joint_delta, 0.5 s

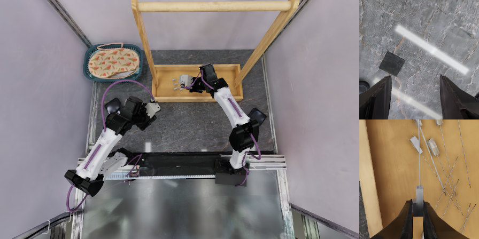R joints 26 119 103 -41 -28 -61, 434 -25 136, 22 65 -73, 96 0 28, 8. L joints -22 64 60 -59 13 24, 210 192 171, 32 -39 -87, -76 -65 1, 42. Camera 47 10 1004, 21 2 -98, 9 -100 0

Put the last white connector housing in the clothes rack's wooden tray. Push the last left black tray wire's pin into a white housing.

R456703701378588711492 L500499506484490505501
